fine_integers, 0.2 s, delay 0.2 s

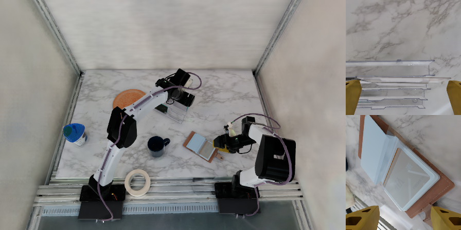R 201 -235 49, 6 65 -76, -7 -75 -66, 49. L 447 -65 142, 44 -31 -84, -55 -84 2, 84. Camera -160 16 970, 51 -3 -86, -2 -100 2
20113,-23537,4890,-24251,1074,-426,4941,44690,-6515,14154,27377,-8054,7950,8420

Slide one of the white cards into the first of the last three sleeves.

20440,-23248,3459,-24232,1155,-435,5030,42544,-6899,13891,27790,-8176,7179,7874
